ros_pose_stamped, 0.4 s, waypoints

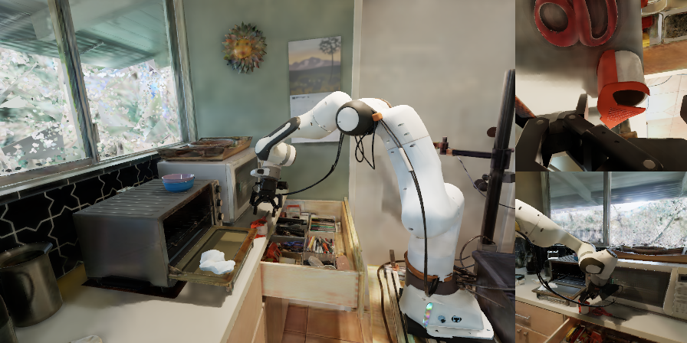R 577 -196 306, 4 47 -88, -99 12 2, 88. Camera 206 789 757, 36 -91 -23, -93 -36 -5
pose: {position: {x: 0.5769, y: -0.1958, z: 0.3058}, orientation: {x: -0.642, y: 0.727, z: 0.169, w: 0.177}}
gripper: {position: 0.0882}

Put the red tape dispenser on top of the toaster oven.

pose: {position: {x: 0.5829, y: -0.1793, z: 0.2730}, orientation: {x: -0.644, y: 0.726, z: 0.160, w: 0.182}}
gripper: {position: 0.0886}
